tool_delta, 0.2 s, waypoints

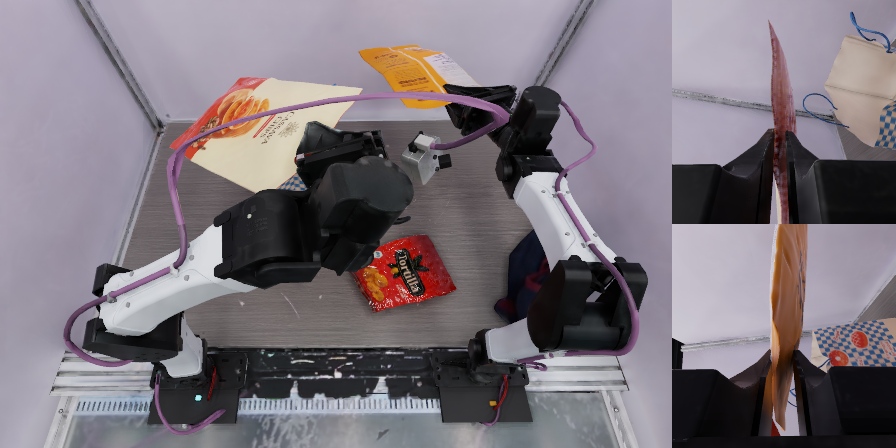R 220 501 587, -36 9 93, -1 99 -11, 15. L -28 350 338, 1 7 100, 32 94 -7, 8. Camera 855, -1 87 50, 100 1 0

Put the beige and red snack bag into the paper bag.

R483491500497492502496 L531507520499506487496
